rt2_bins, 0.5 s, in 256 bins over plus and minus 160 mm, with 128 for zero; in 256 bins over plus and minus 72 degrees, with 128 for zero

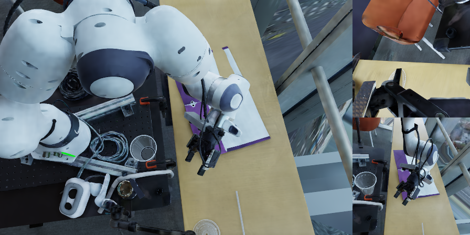R 438 -157 94, -53 -75 -41, -34 62 -71, 88. Camera 371 -241 913, 3 32 -95, 100 -10 0

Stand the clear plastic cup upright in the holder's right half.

0 70 215 127 164 174 154 0
